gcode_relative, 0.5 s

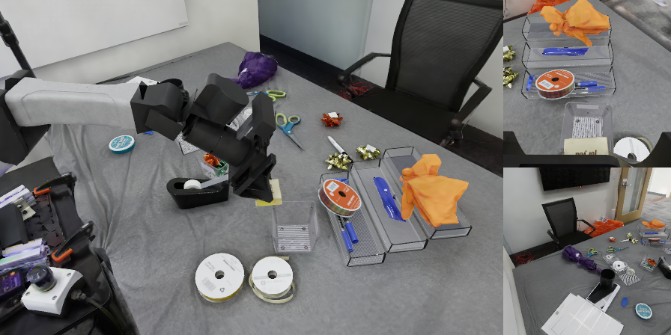R 524 -374 171, 63 -43 -65, -57 -82 0, 48. Camera 265 -733 624, 40 63 -67, 81 -58 -6

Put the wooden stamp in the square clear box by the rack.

G91 G1 X37.3 Y-24.0 Z-30.5 A-4.4 B-5.7 C4.0 S37.4
